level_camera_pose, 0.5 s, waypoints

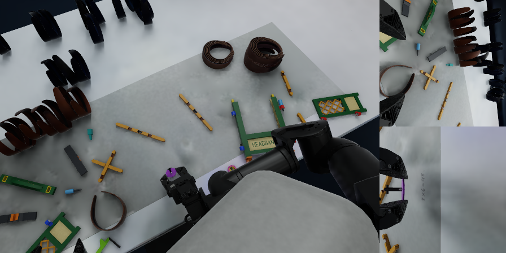R -67 832 156, -32 81 49, -86 -4 -51, 38. L -328 647 -49, -14 59 80, 98 0 18, 92. Camera 872, 0 93 38, 100 0 0
R483708289468581549414496449038 L418662238486559580598500518092

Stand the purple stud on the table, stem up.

R484709290468578554415501448000
